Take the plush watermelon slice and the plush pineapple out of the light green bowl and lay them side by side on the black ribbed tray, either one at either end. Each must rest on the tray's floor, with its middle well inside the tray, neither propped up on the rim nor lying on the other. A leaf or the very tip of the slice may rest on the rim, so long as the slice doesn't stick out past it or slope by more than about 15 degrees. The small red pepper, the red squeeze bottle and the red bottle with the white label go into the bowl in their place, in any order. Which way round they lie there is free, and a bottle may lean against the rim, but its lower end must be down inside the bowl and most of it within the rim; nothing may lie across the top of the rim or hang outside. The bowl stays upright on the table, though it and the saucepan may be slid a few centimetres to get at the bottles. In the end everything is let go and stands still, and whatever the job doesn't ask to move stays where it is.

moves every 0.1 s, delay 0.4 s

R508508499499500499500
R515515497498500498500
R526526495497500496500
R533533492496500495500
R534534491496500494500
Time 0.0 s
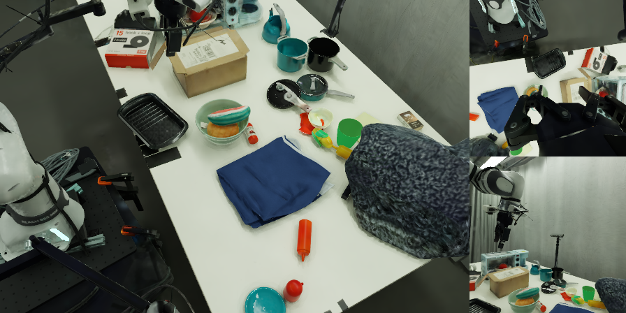C554 R460647441475595517474477594088e381566359

R536535491496500494500
R536535491496500494500
R537535490496499494500
R528525492497499495500
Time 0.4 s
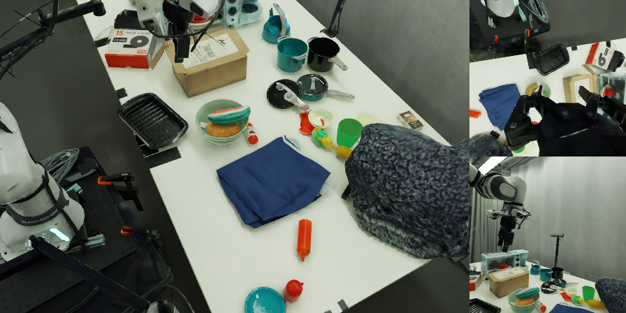C554 R468655440479597514475481595088e385567361

R528526492496499495500
R530526492496499495500
R535530491496499494500
R528523493497499496500
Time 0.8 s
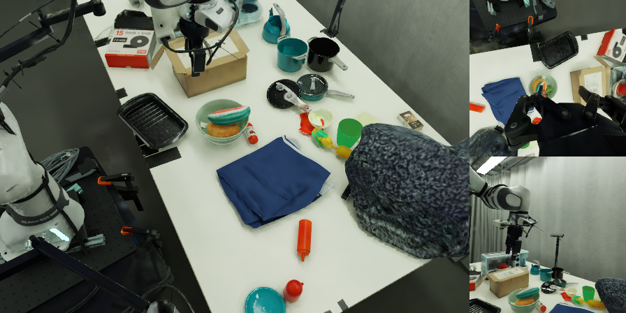C554 R477665438484598511475485596088e392567365

R529526493496499496500
R532527494496499495500
R536530494496499494500
R529523495497500495500
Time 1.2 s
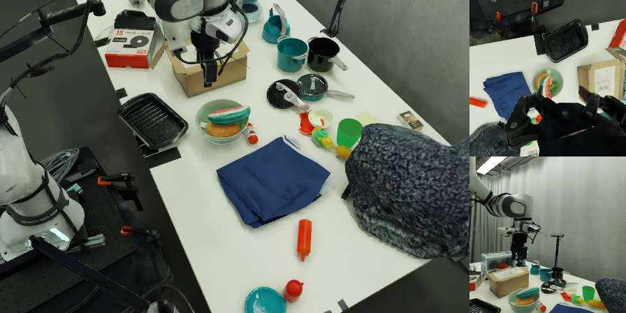C554 R484672437488599508474489596088e396568367

R526523496497500496500
R523521496497500496500
R521519497497501496500
R519518497497501496500
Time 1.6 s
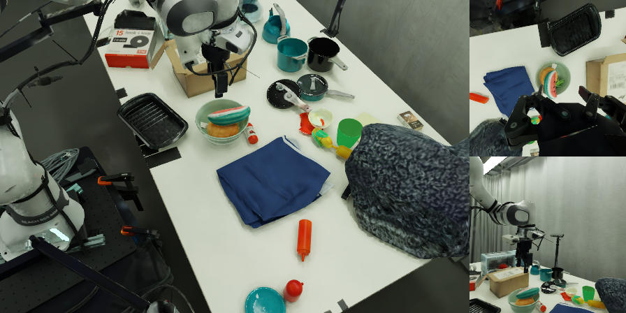C554 R491681435492600505473493596088e402570370

R517514498497501497500
R514511498497501497500
R512509498498502497500
R510508499498502497500
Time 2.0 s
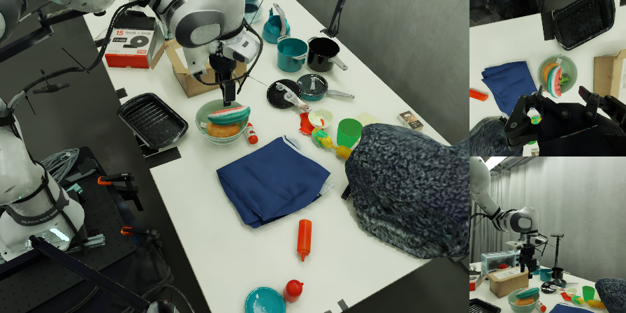C554 R496689434496600503473496596088e407572373

R509508498498502498500
R508509498498501498500
R507509498498501498500
R507507499498501498500
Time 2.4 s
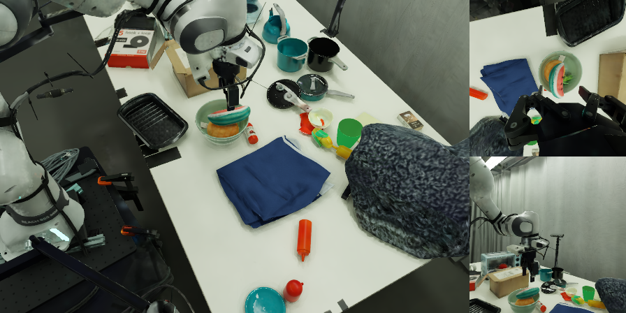C554 R498692434498600502473498596088e410573374

R506504499499501498500
R505501499
R505499499
R504499498
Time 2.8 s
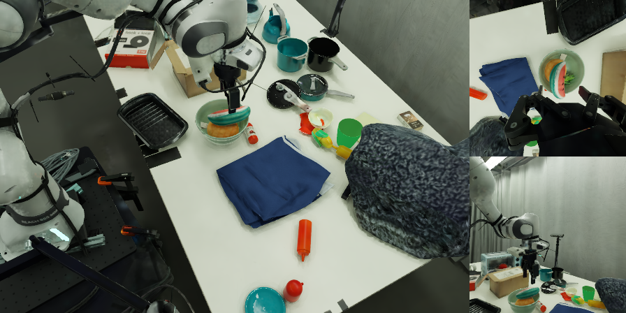C554 R499695434498600501473499596088e411574375

R504499498
R503499498
R502499499
hold
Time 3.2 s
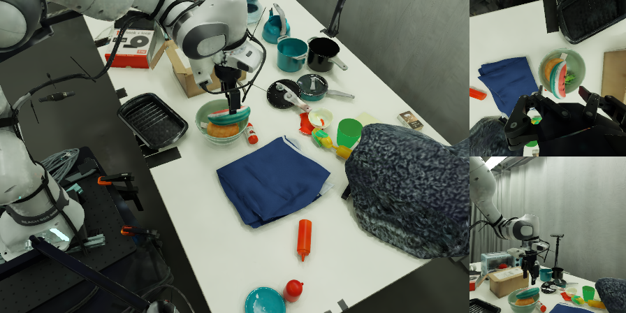C554 R499695434498600501473499596088e412574375

hold
hold
R502510502500495500500
R503520503500490500500
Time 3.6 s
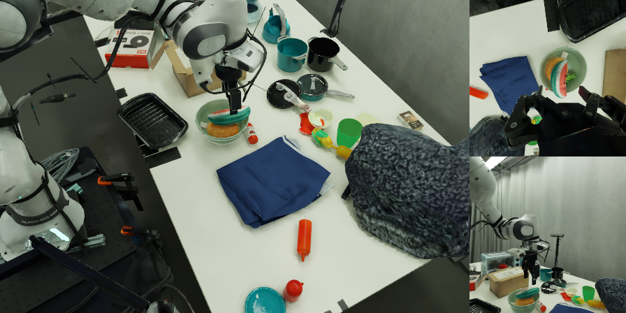C554 R500695433500600500473500596088e412574375

R503531504500489500500
R502539504500490500500
R500539503500492501500
R499535502500494501500
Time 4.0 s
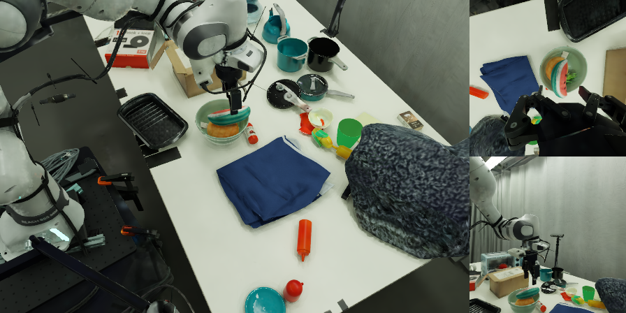C554 R501696433500600500472500596088e413575376

R498526502500495501500
R498518501500496500500
R498510501501497500500
R498505501501497500500
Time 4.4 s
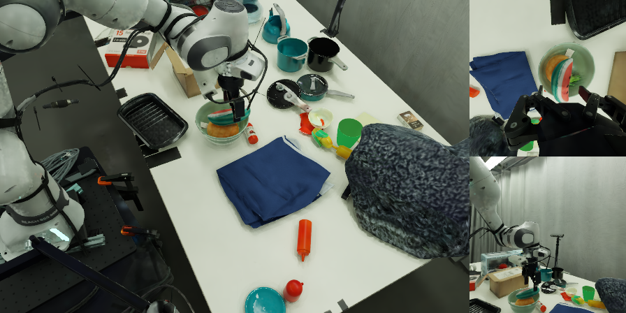C554 R502707434500600499466501594088e417577379

R497503500501497500500
R497503500501497501500
R497503500500497501460
R497503499500497501460
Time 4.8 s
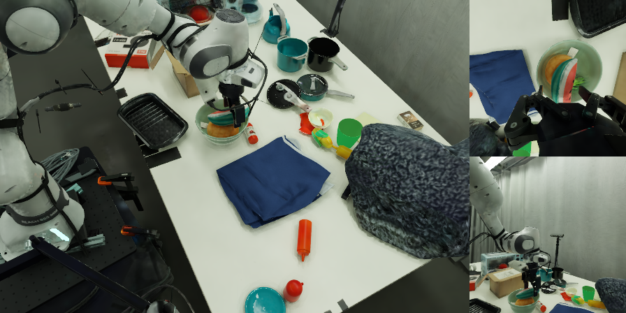C554 R502711434500600499466501594088e420579380

R497503499500497501460
R497502500500497501460
R497502500500498501460
R497501500501498501460
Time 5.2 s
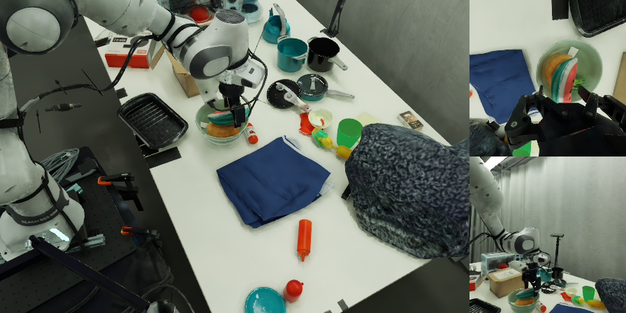C554 R502711434501600499466501594075e420579380

R497501500501499500460
R497501500501500500460
R498501500501500500460
R498500500
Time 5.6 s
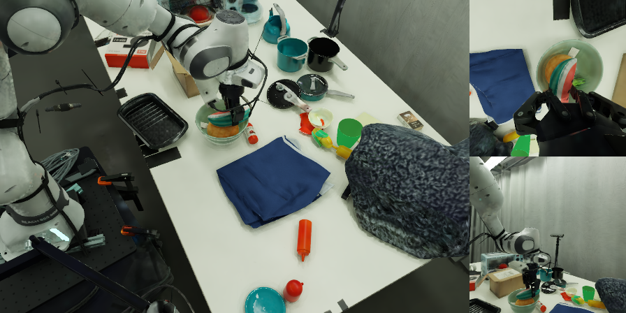C554 R502712434500600499463501593047e420579380

hold
hold
hold
R499492500
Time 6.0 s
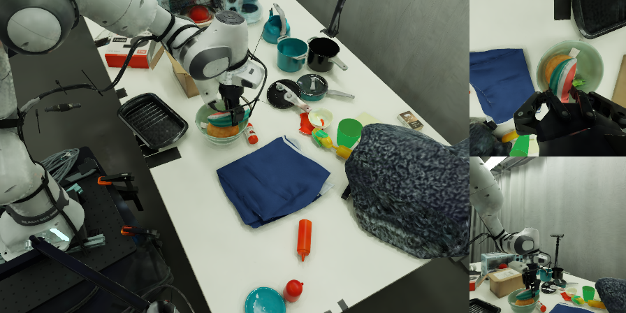C554 R502712434500600499462501593047e420579380

R499486500
R499474500
R499464499
R498458499
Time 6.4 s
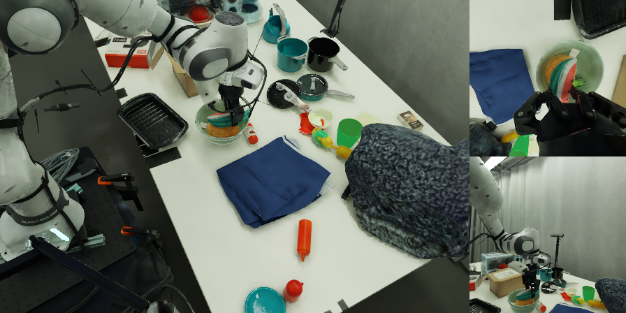C554 R501712434500600500463500593047e420579380

R497456498
R498467499
R498479499
R499489500
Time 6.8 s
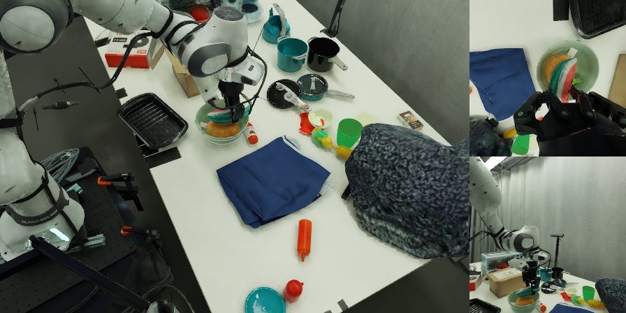C554 R502707435501600501463500593047e418578379

R499495500
R499496500
R500496500
R501495501
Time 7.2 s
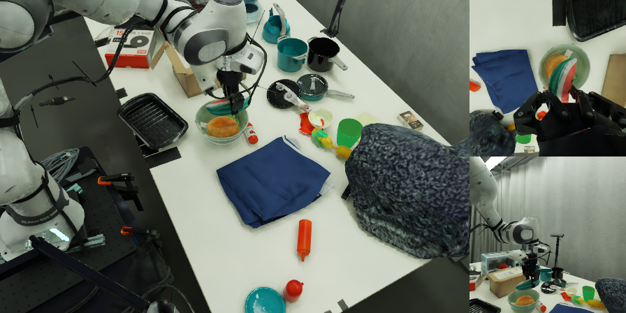C554 R502699434502600501463500593047e413575377

R502495501
R502497501
R502499500
R501500500
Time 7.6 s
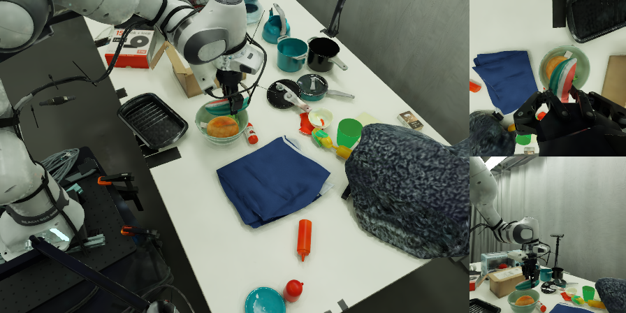C554 R501699434501600500463500593047e413575376

hold
hold
R488498500500502500490
R476494501500504500490
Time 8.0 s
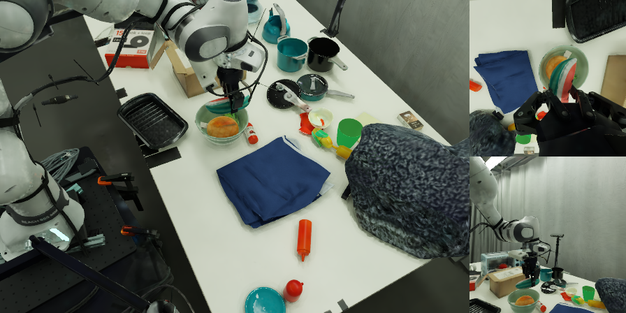C554 R501698434500600500463500593047e413575376

R461494502500505500490
R450495501499507500490
R445496500499508499490
R442497499500508499490
R443498498500508498490
R444500498501508497490
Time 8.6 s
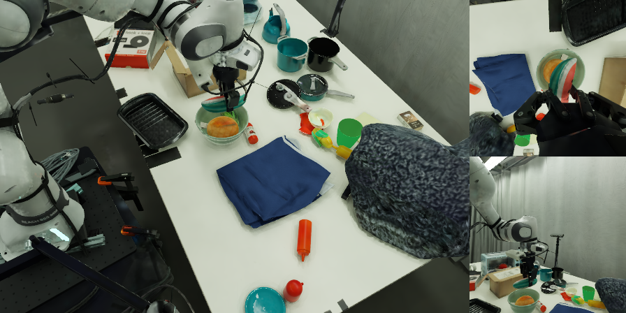C554 R495697436499600500464500593047e410573375

R460500498501507497490
R460500498501507497490
R458501499501508497490
R453502500502508496490
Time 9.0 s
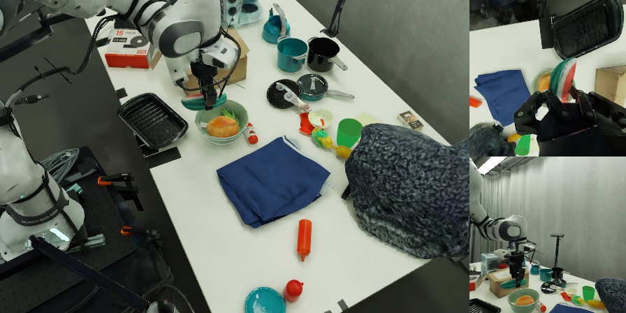C554 R479697437497600499469500595047e402570373

R463501500502506496490
R461503500502507496490
R459505500502507497490
R454508501502508497490
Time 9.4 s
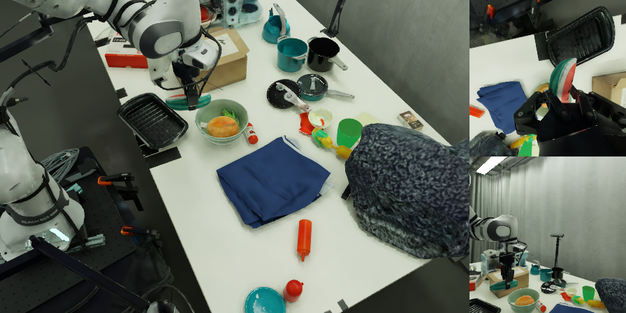C554 R470697437497600498473501596047e396569370

R454517501501508497490
R458525500501509496490
R462532500502509497490
R472539499502508497490
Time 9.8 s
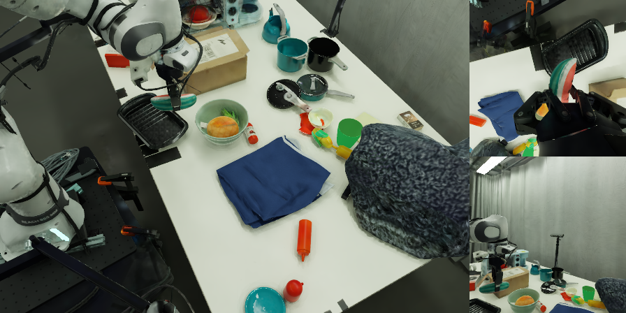C554 R458699437497600498478501597046e390567368

R481545499502508498490
R489544501501508498490
R494543502501507498490
R498539503501506498490
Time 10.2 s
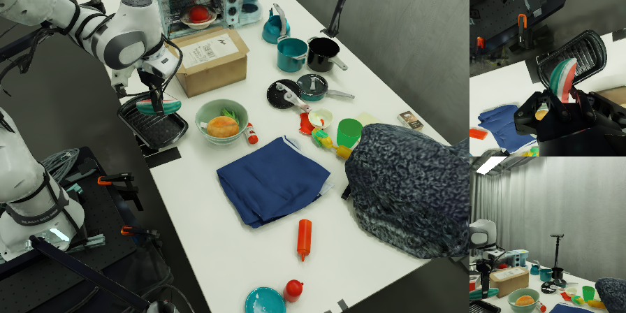C554 R446706438498600498484501599046e387567368

R499534503501505498490
R500526502500504498490
R502521501500503498490
R503517501501503498490
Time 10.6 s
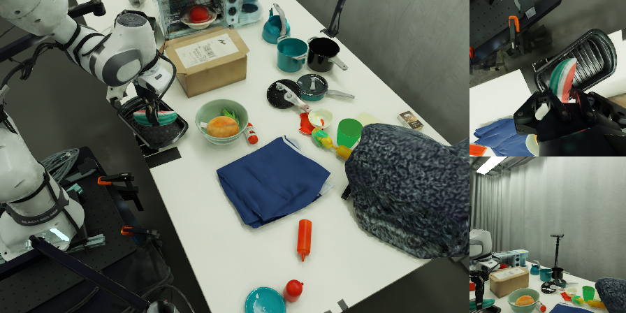C554 R442717437498600499490500599046e393568372

R504515501501503497490
R505514501501502497490
R504513501501502498490
R503513502
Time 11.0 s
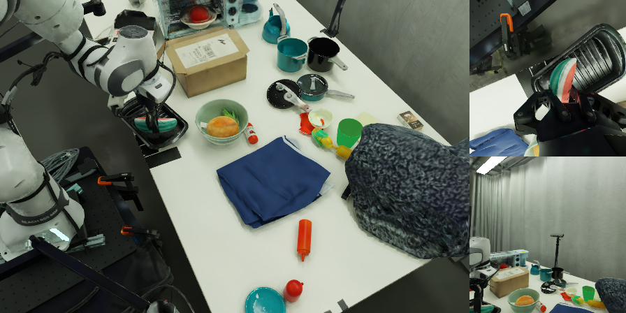C554 R441725437498600499493501600046e399571377

R503513502501502498490
R503511502500502498490
R502509502
R501507503501502498519
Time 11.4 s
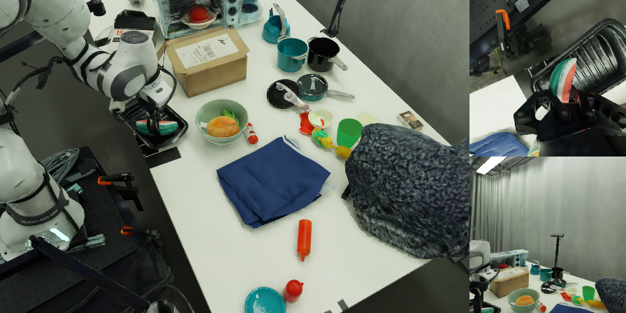C554 R441728437498600499494500600046e402572379

R501505503501501498519
R501504503501501498519
R501503502501501498514
R501503502501501498505
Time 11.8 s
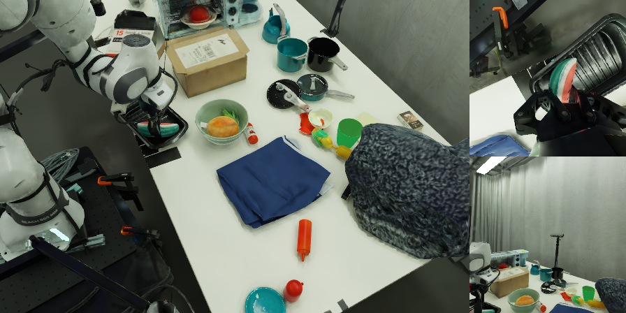C554 R442730437498600499495501600046e404573380

R500503502
R499502501
hold
hold
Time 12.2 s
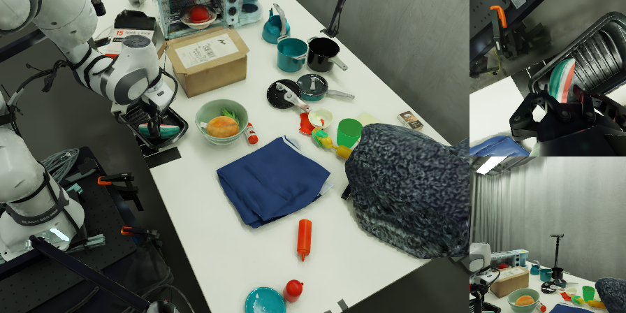C554 R442730437499600500495500600066e405573381

hold
hold
hold
hold
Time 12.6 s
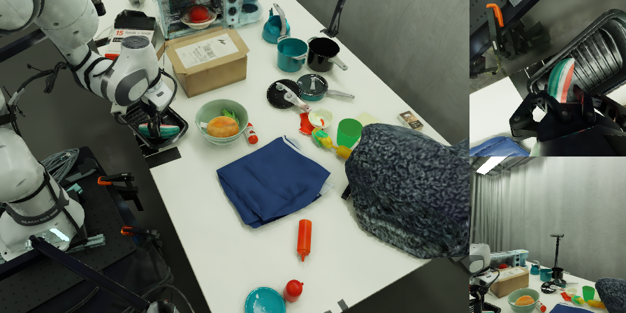C554 R442731438500600500496500600066e405573381

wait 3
R503488499499499500500
R508478499498498500500
R524465498496497499500
R539455497495496500500
R548455496495496500522
R550461495495496501522
R547468495495496502519
R532481497496496502510
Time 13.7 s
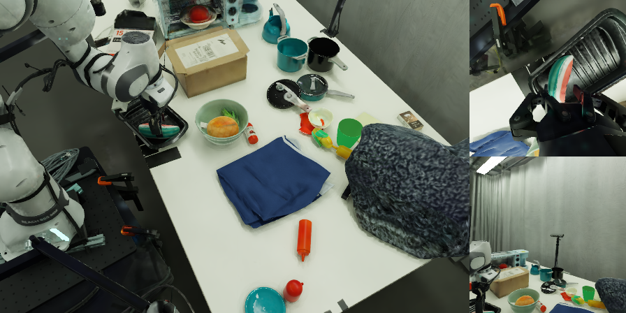C554 R447725438501600498495502600066e403572379

R532483498496496502500
R535483498495495502500
R541481498495495503500
R534486499496495503500
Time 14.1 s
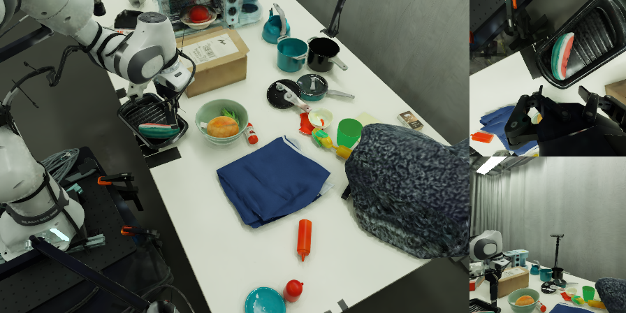C554 R461714437503600494494506600088e401570375

R536488499496495503500
R538488499495495503500
R542486499494495503500
R535489500495496503500
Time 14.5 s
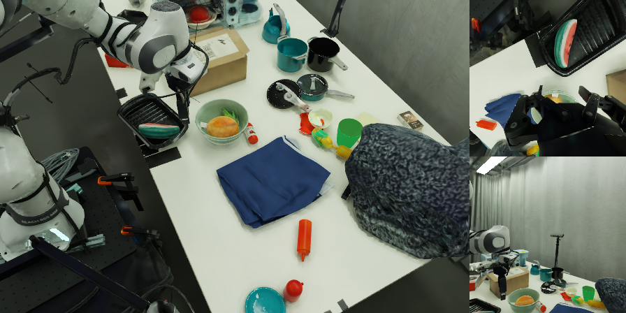C554 R470708436504600491492509599088e402571375

R533493500496496503500
R530497500496496503500
R529498500497496503500
R526499500497496503500
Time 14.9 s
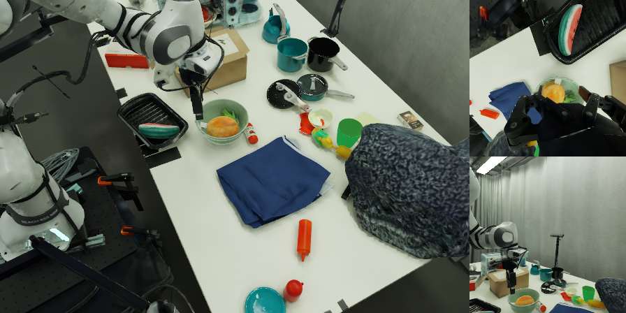C554 R479705436504599488490512599088e405572376

R522499500497496503500
R517503499497496503500
R513506499497496503500
R511509499498497503500
